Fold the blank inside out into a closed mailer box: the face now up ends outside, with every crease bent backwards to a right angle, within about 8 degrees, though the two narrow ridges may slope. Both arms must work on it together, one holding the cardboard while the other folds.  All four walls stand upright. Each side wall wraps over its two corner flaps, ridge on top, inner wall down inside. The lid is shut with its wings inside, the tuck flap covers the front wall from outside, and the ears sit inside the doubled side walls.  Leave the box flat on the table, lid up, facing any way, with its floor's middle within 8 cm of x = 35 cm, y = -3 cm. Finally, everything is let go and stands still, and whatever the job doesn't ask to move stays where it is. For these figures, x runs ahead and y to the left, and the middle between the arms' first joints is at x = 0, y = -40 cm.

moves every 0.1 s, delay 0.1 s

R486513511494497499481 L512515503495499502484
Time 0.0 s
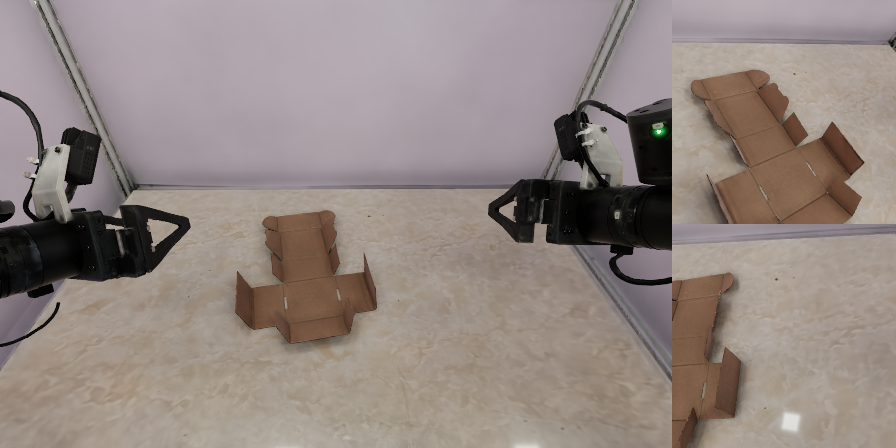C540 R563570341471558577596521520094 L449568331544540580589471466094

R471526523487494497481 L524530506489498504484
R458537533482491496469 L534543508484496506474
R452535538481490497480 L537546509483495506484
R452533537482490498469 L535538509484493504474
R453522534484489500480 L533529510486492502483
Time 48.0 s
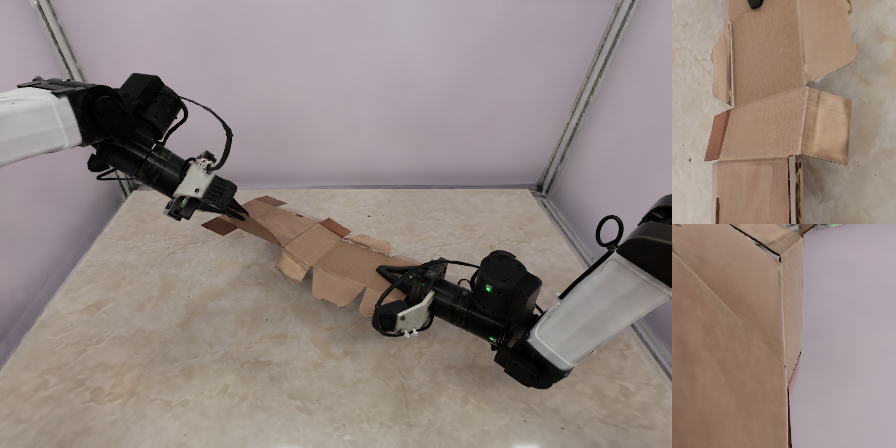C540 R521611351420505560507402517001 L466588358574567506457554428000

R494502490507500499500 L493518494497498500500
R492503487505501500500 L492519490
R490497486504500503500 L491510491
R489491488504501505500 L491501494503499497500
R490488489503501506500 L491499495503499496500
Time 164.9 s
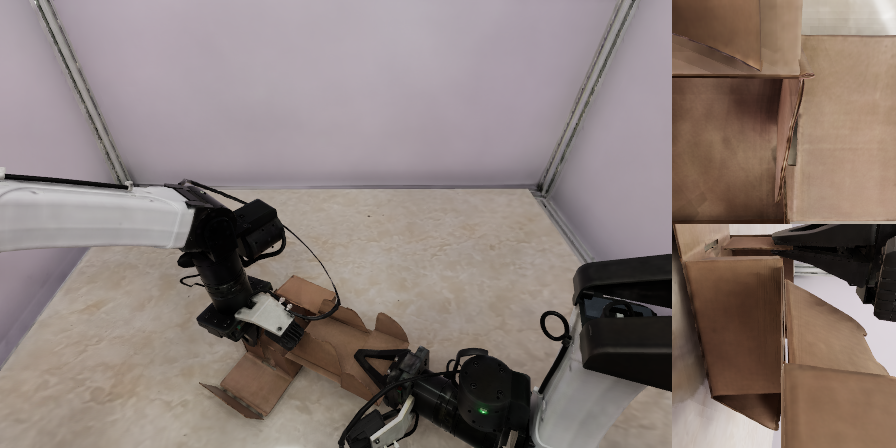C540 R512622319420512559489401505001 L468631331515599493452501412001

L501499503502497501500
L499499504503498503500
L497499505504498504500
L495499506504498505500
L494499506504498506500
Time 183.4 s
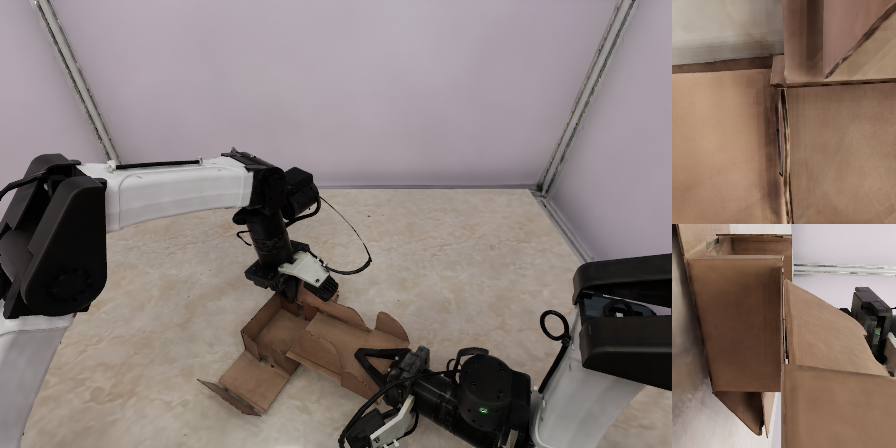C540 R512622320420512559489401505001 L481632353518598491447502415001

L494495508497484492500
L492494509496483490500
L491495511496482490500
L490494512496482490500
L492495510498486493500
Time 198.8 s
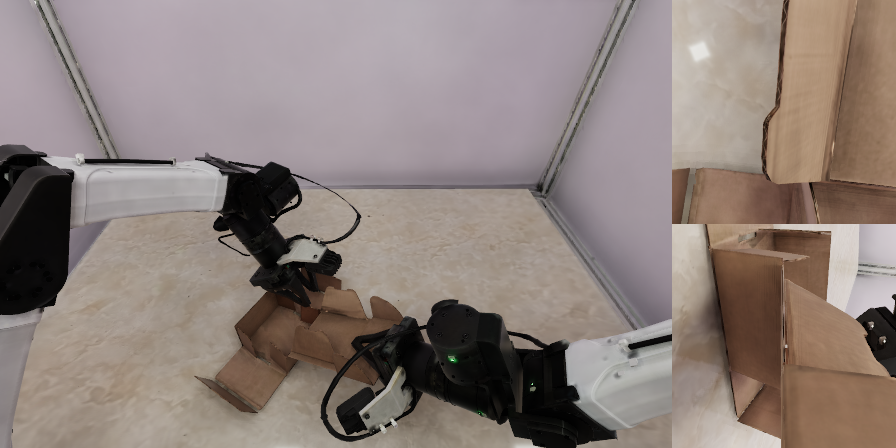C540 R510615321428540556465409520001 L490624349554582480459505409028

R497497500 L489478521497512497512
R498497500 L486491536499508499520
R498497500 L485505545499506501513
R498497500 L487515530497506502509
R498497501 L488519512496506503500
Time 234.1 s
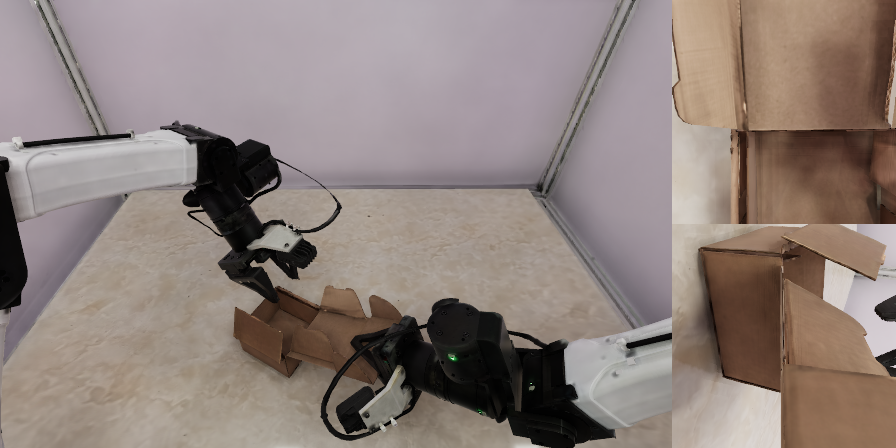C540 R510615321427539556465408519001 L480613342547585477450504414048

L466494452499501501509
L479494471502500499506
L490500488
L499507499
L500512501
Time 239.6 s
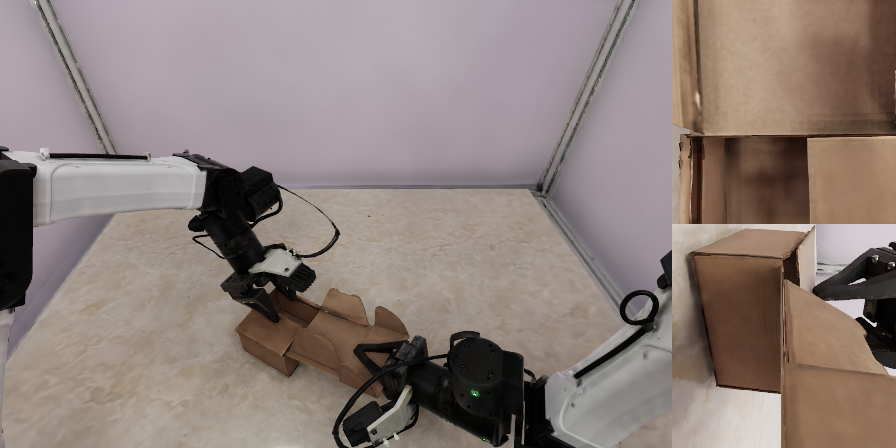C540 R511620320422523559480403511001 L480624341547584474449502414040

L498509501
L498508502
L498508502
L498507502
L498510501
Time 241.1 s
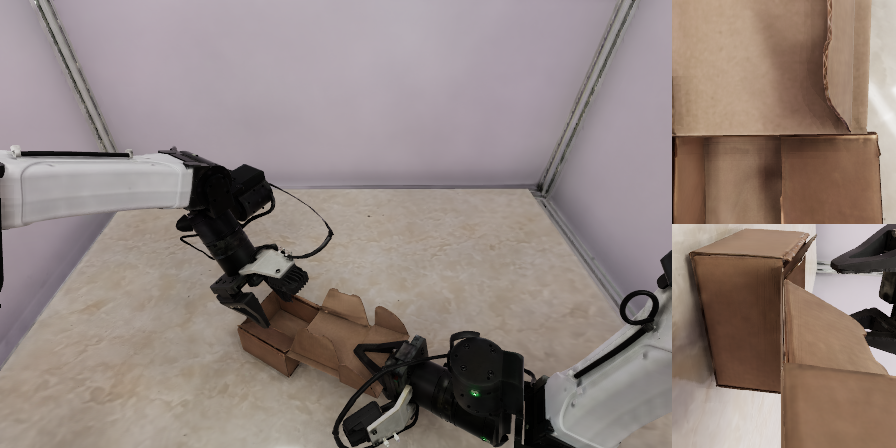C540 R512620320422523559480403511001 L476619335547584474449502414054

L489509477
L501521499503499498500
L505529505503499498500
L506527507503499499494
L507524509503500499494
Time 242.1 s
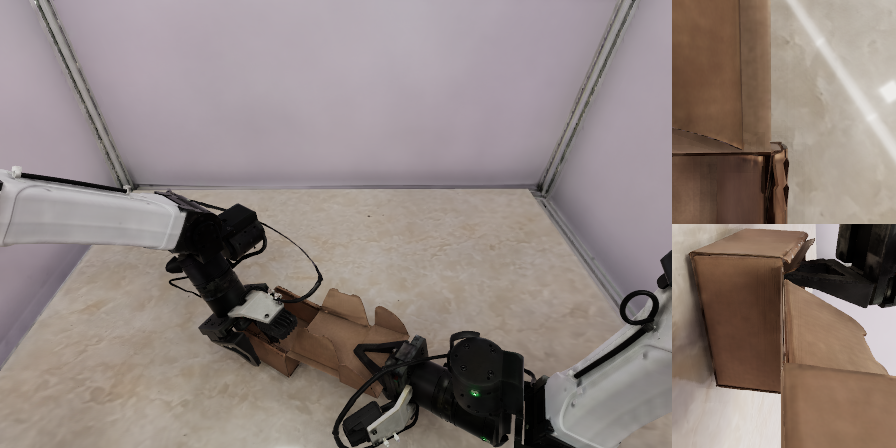C540 R512620320422523559480403511001 L474632327546584472449499414038

L504504509504500498493
L501505505504500498486
L498506500503500499489
L496505498502500500483
L498501500502499499489
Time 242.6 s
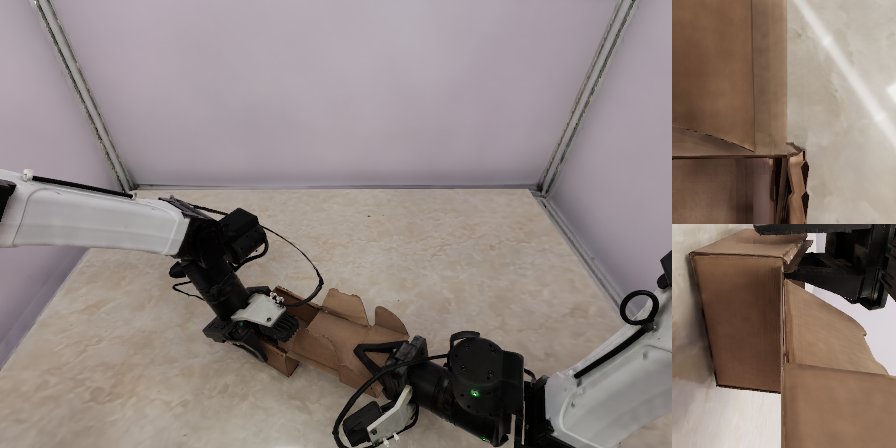C540 R512620320422523559480403511001 L474635327546584473449500414018

L500497503503499499484
L499496502502500499490
L498495501502500500493
L498495501502500500494
L498495501502500500494
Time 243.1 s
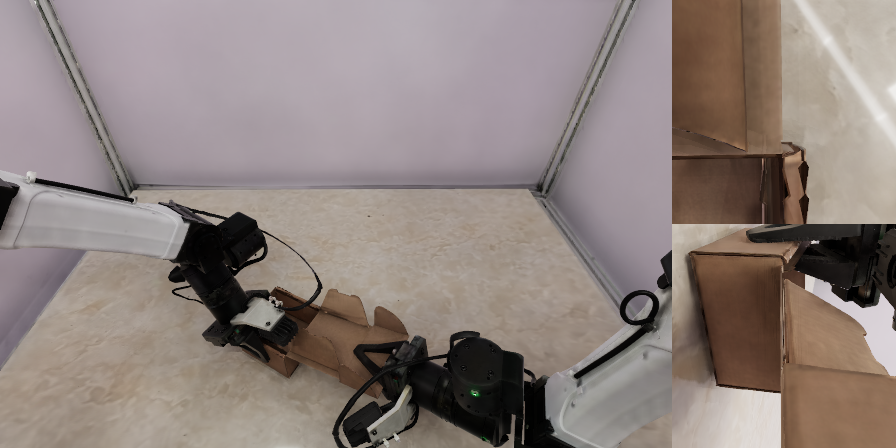C540 R511620320422523559480403511001 L474636327547584473449501414007

L498495501
L498495501502500500514
L499495501501500500506
L499496501
L499497502501500500495
L499498502
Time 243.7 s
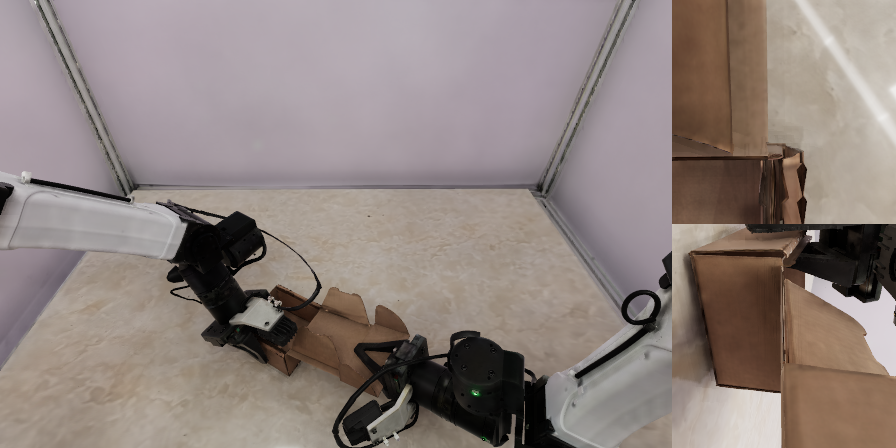C540 R512619320423522559480403511001 L474635327547584474449502414012

L499498502
L499499501
L499499501500499501512
L499500501500499501512
L499500502501500500508
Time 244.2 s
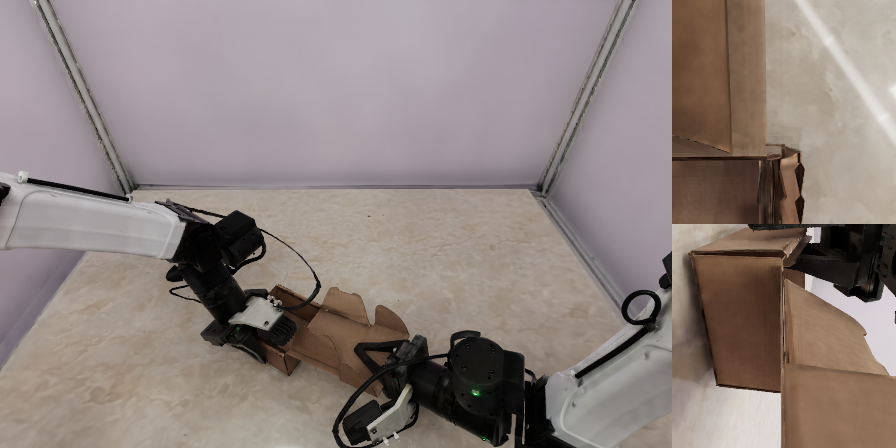C540 R512619320423522559480403511001 L474635327547584474449502414019

L500500503
L501500503
L501500503
L501486503
L501472502
L501458502
L502451502
L502450508499500501500
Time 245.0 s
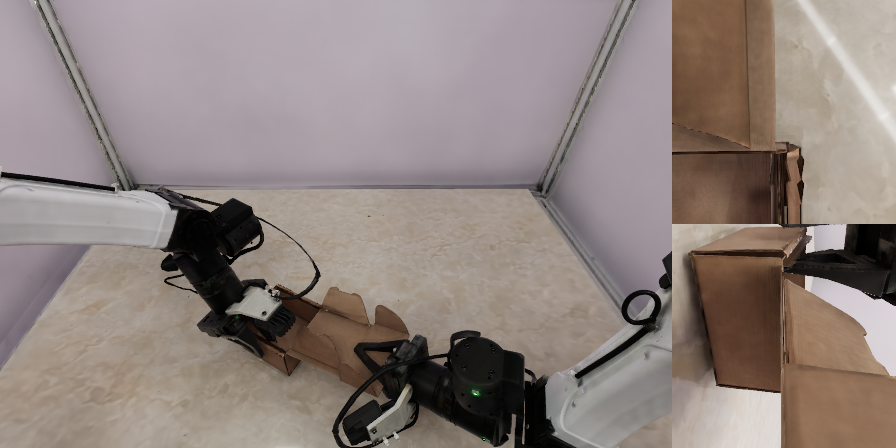C540 R512619320423522559480403511001 L474627328548584476449504414023

L503452513498500504500
L509461525497500504526
L514474533496500505526
L508499522493500506517
L500514508491500507500
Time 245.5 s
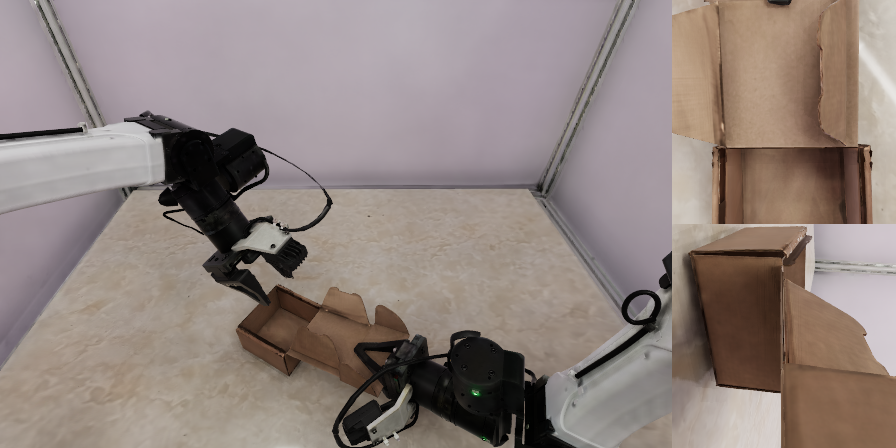C540 R512619320423522559480403511001 L480605339551584482450512414048

L493517495492501506500
L495512496495501504500
L498511499496501503500
L499511501497501502500
L500510502498501502500
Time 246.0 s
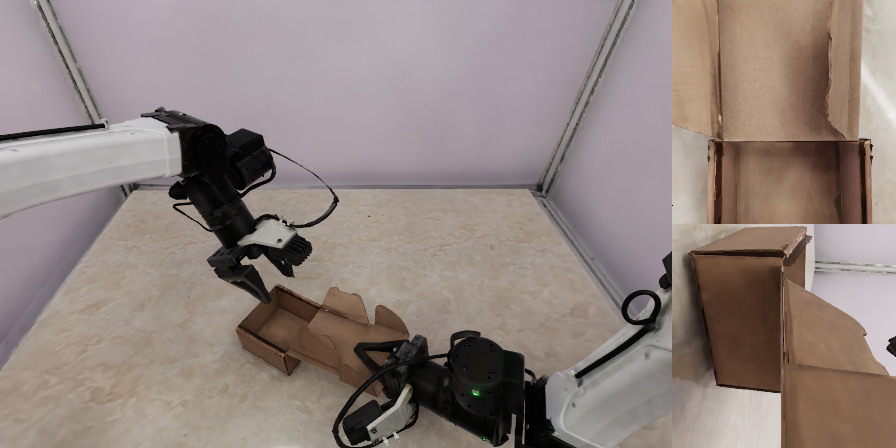C540 R512619320423522559480403511001 L479607339547585477450504414049

L500507502
L500502502
L501498501
L501498501
hold
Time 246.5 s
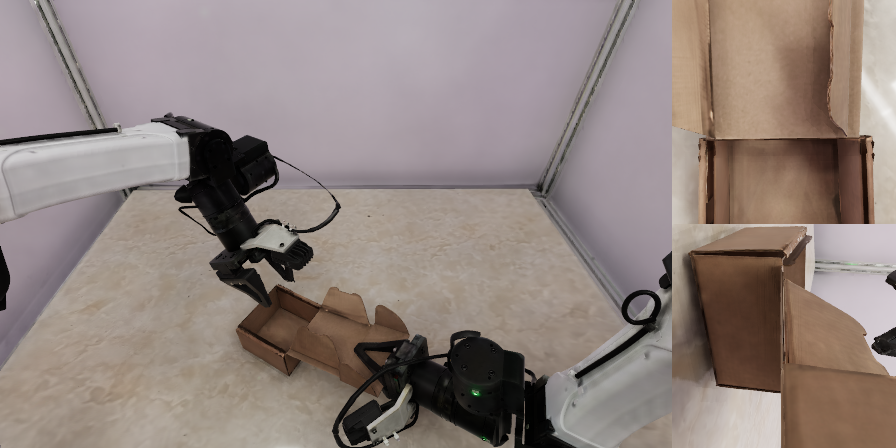C540 R512619320423522559480403511001 L479609339545586475449502414049

hold
hold
L518499499498500497513
L537498497496500494513
L552497496494499491521
L563498489492500489514
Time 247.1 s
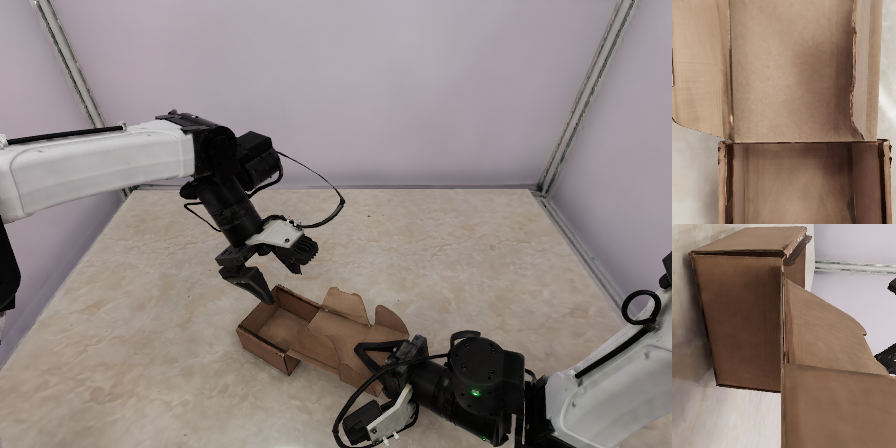C540 R512619320423522559480403511001 L483609341547585476449504414064

L558503487492499489514
L550507489493499490506
L536517491494498492500
L528524493496498494500
L515519485497498495500
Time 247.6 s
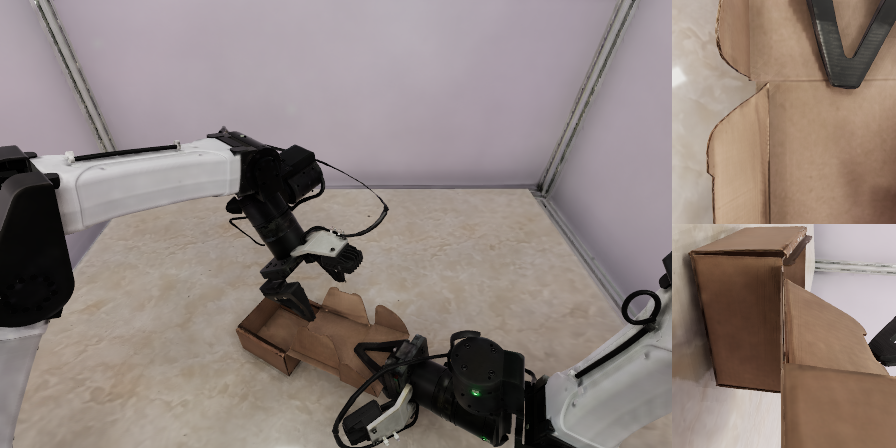C540 R512619320423522559480403511001 L498613339552580471449502414079

L504513476497499496500
L499504471497500496500
L499488474500500494500
L503476480502500491500
L504476482502500491500
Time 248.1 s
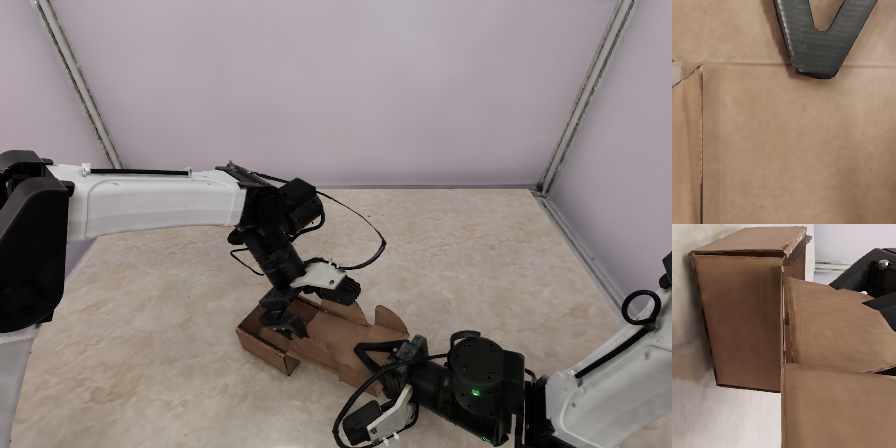C540 R512619320423522559480403511001 L496622332550581468450497414079

L505482485501500493500
L506488487500500494500
L508489489499500495500
L508488490499500495500
L510486496499501495500
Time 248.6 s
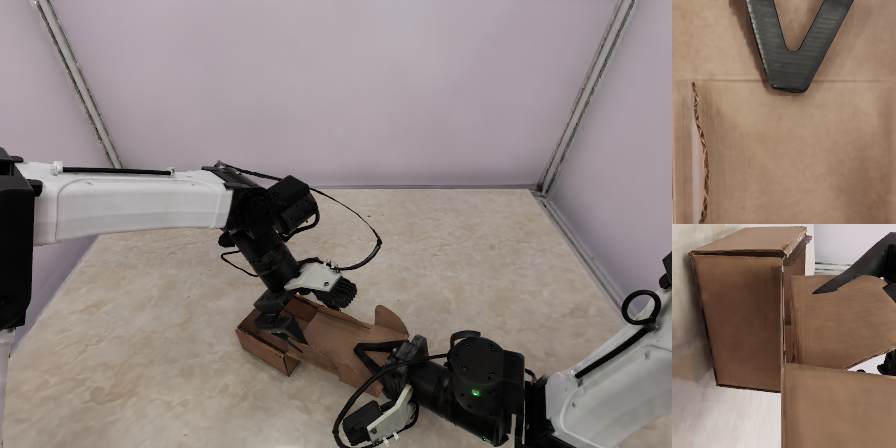C540 R511619320422522559480403511001 L496621330552580470450500413079

L512485501499501495500
L508471503500501495500
L502459505500501496500
L486457502498501498480
L472456501497501499480
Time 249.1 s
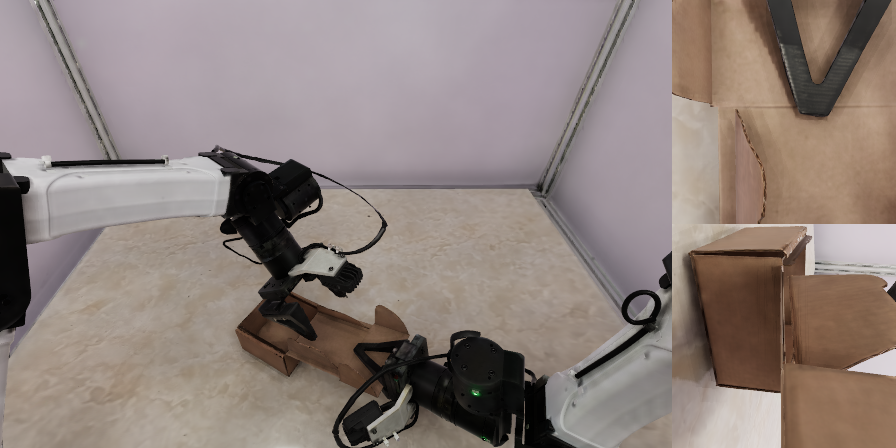C540 R511619320422522559480403511001 L498613332555579472450504414076

L474467499497501499487
L482474497498501498500
L494481494499502497500
L499487493499502497500
L501488494499502496500
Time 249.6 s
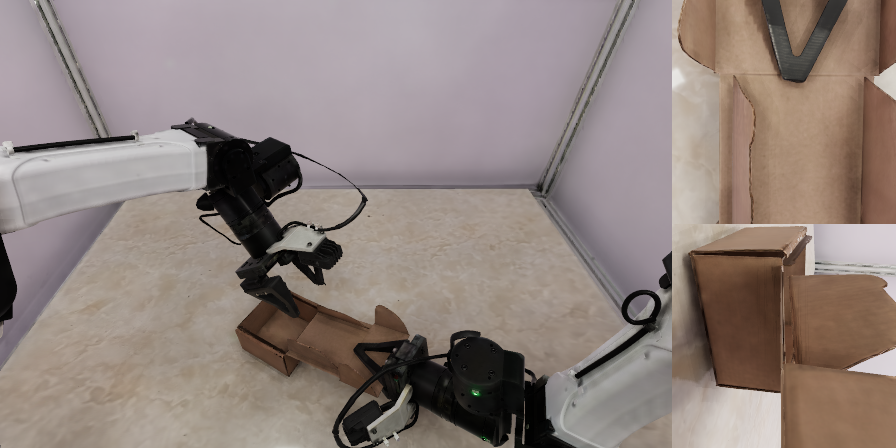C540 R511619320422522559480403511001 L491607334553579471451501413060

L502487495500502496500
L502488496500501496500
L502490498501501497500
L501493499
L501498500
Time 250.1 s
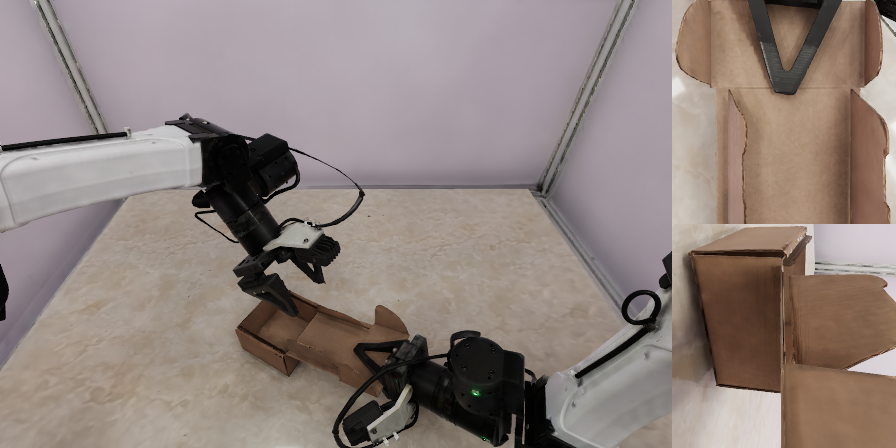C540 R511619320422522559480403511001 L491604333555578470450502413060

hold
L500503500
L500503500
L500503500
L500503500
L500503500
L500503500
L500502500
L500502500
L497507489500500500513
L494512477500500500513
L492518469500500501520
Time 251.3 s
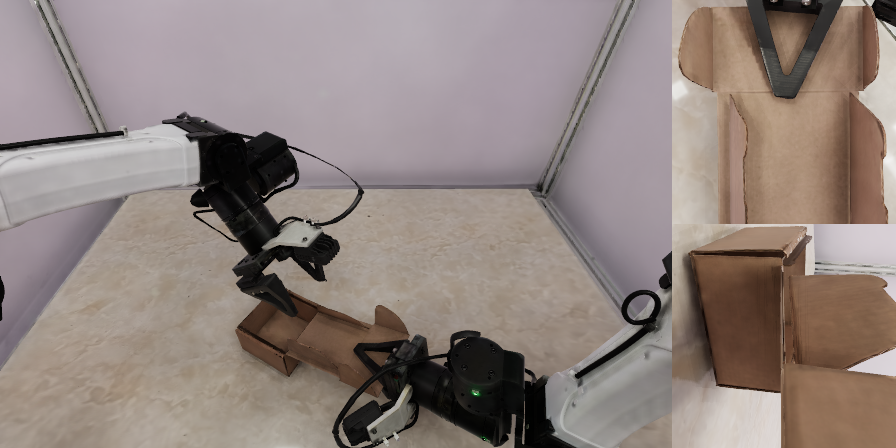C540 R511619320422522559480403511001 L491604331555577469449502414068

L495516470501499499512
L503518483502498498507
L507525493502497498500
L509527501502497499500
L509526503502497500500
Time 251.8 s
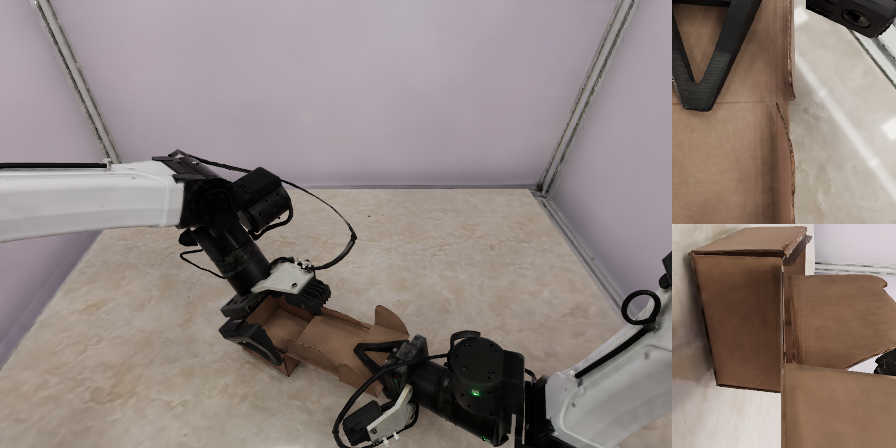C540 R511619320422522559480403511001 L489611320555577467448501415084

L511519510
L512515516
L510514518
L510511519
L507509516
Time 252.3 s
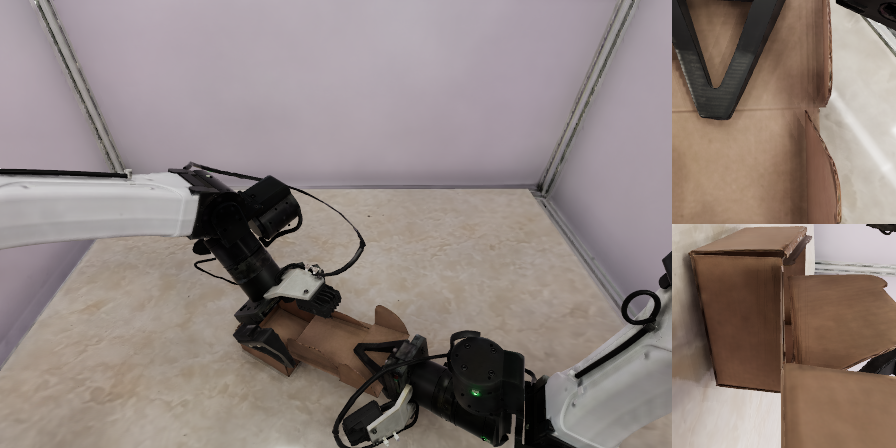C540 R511619320422522559480403511001 L493615323556577469448503414084

L504508515
L501509512499498503500
L499511509499498503500
L497511506498498503500
L497511505498498503500
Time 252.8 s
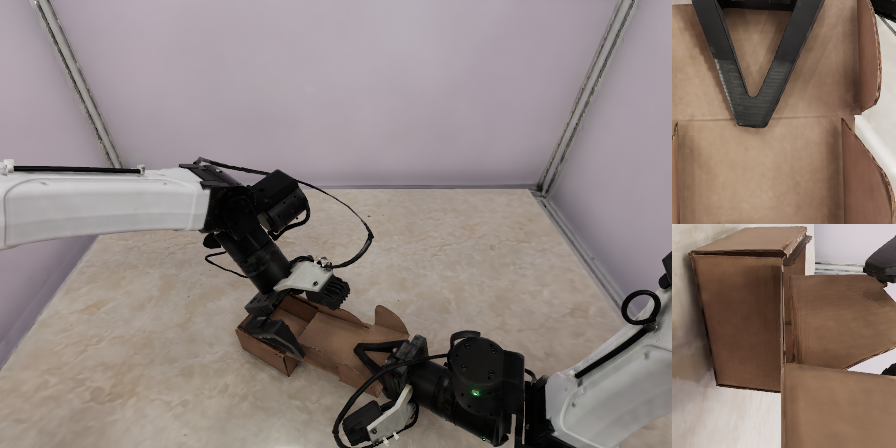C540 R511619320422522559480403511001 L495614325557576470448505414084

L497511506498498503500
L497511505498499503500
L497510505499499503500
L498506504
L499501503
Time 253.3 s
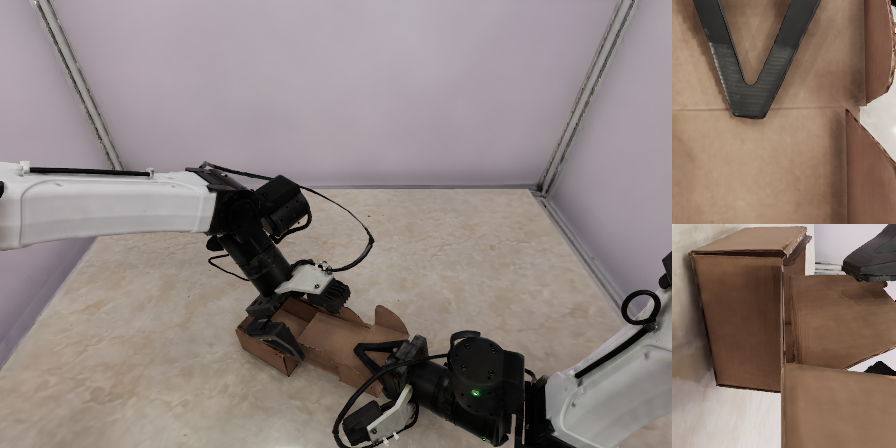C540 R511619320422522559480403511001 L495617326556577469449502414084

L500499502
L499499502
hold
hold
hold
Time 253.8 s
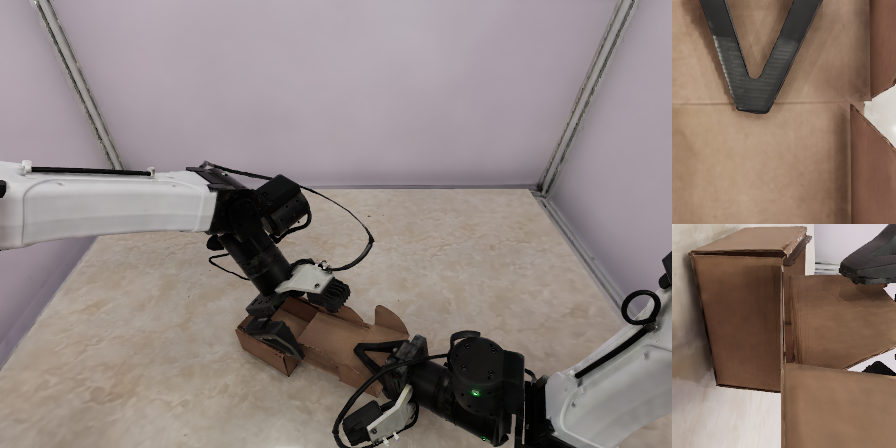C540 R511619320422522559480403511001 L495617326556577469449502414084

hold
hold
L502499502
L503499504
L504499506
L503502506
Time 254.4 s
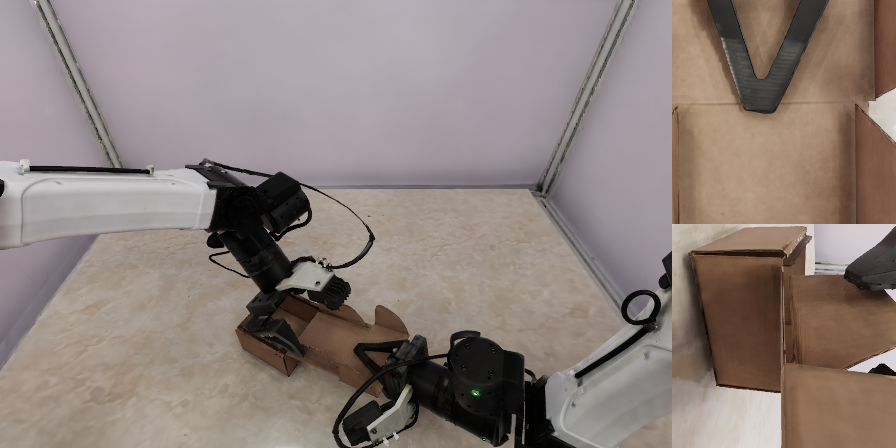C540 R511619320422522559480403511001 L495616327556577470449503414084

L502505503
L501505501
L501504500
L501503500
L498503497
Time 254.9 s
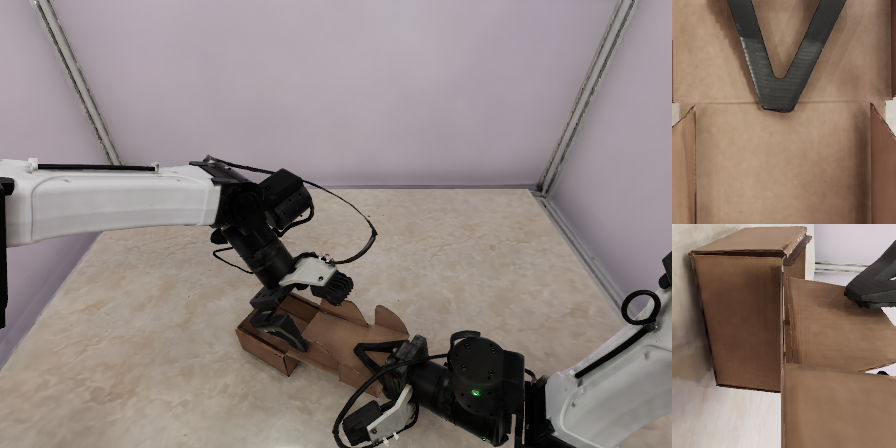C540 R511619320422522559480403511001 L496616329556577470449503414084

L496503493
L494502490
L492501488
L493499489
L496495492
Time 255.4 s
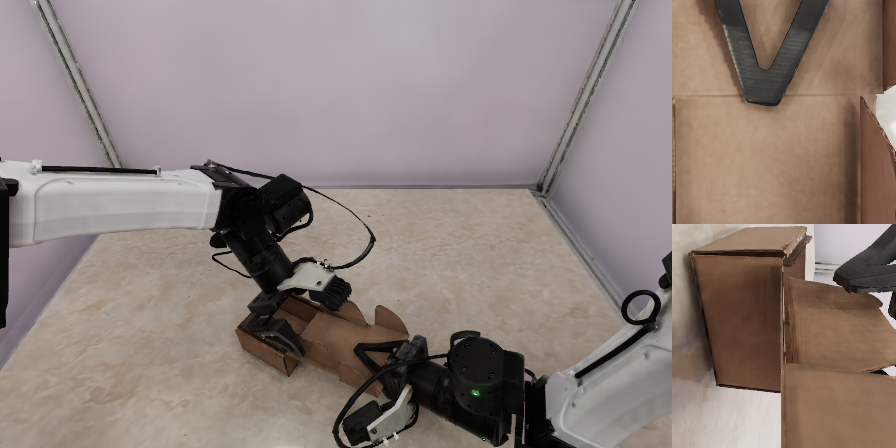C540 R511619320422522559480403511001 L494618327554578469449500414084

L499492495
L499492496
L499494496
L498494496
L499494496
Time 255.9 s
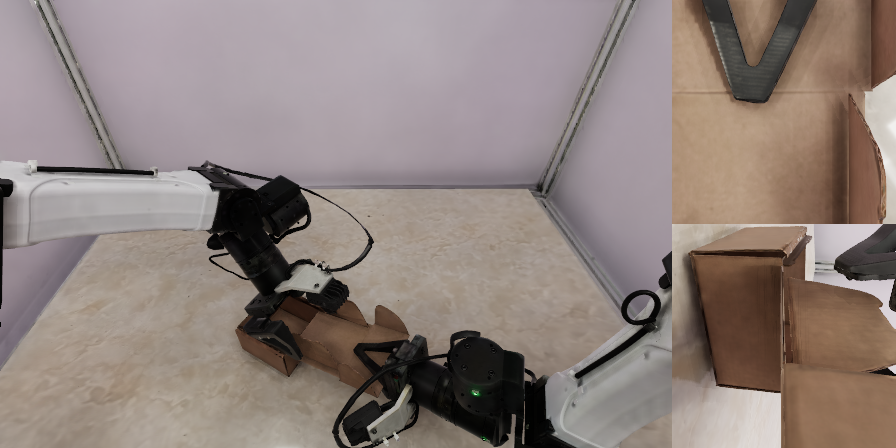C540 R511619320422522559480403511001 L494618327554578468449500414084

L500496498
hold
hold
L501502499
L501502499
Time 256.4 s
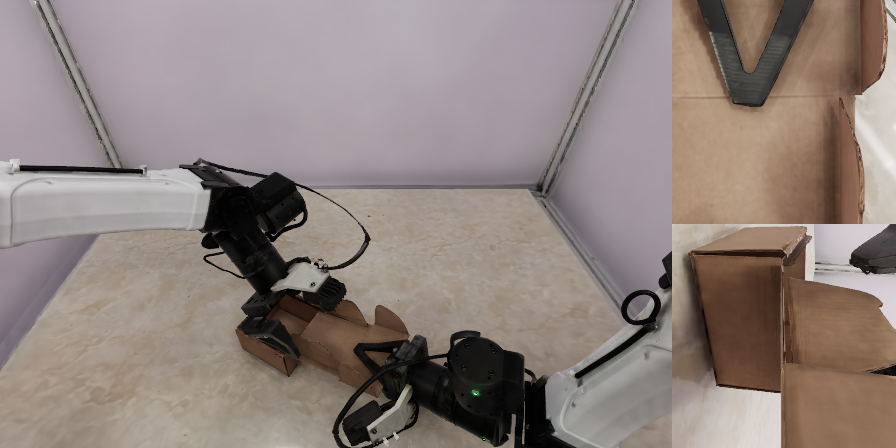C540 R511619320422522559480403511001 L493616326556578470449503414084

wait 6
L498489502
L496476504
L503473514499500500485
L510474523500500499485
L517485530499500500471
L519501532497500502480
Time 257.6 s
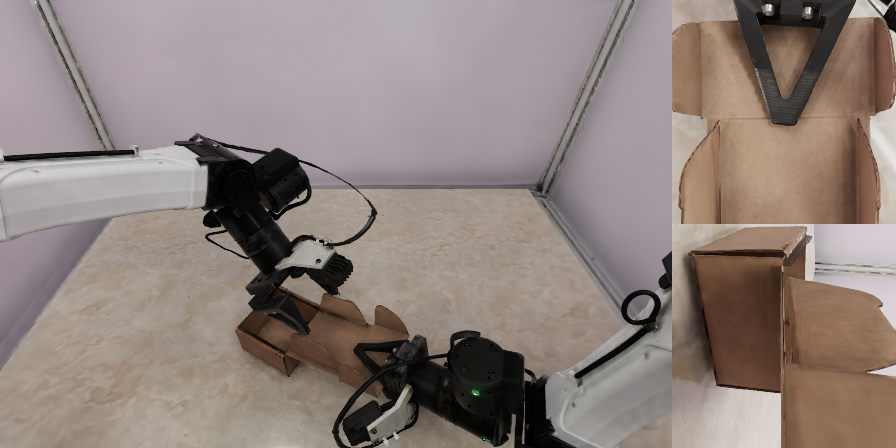C540 R511619320422522559480403511001 L497607330558577472450507414066

L511509522496501503488
L502508510496501503500
L495504501497501502500
L495499502
L497499503
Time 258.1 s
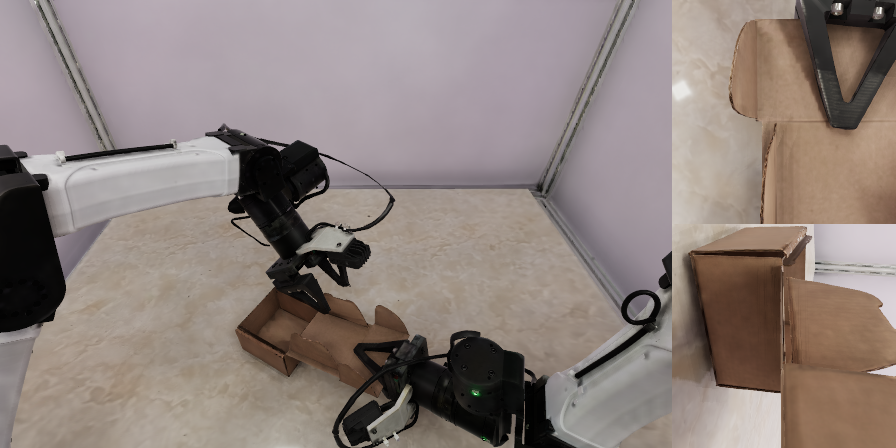C540 R511619320422522559480403511001 L501609336556578470450503413050

L497499504
L498499504
L499500503
hold
L501503499
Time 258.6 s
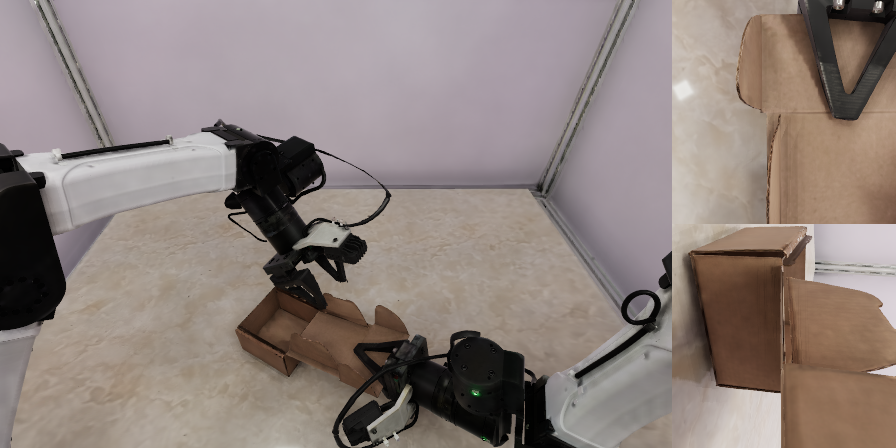C540 R511619320422522559480403511001 L500608338556578471450504414050

L501502498
L502500499
L502498499
L502498499
hold
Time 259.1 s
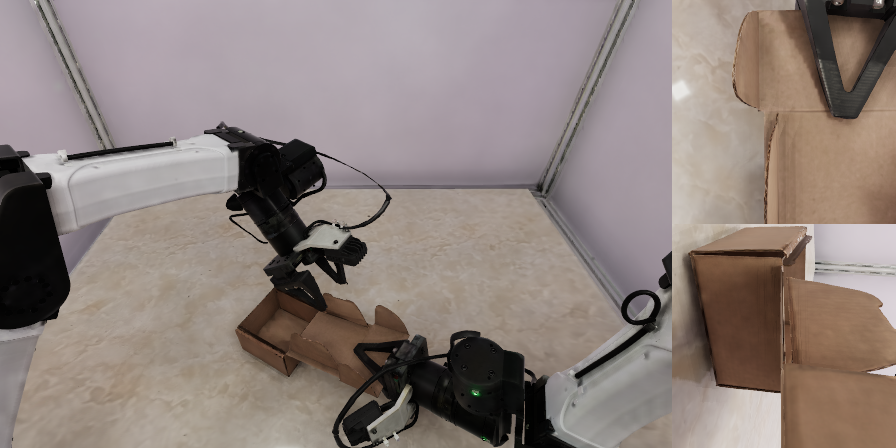C540 R511619320422522559480403511001 L500609337555578470449503414050

hold
hold
L505509501499500501475
L509519503498500502475
L510529501498500502484
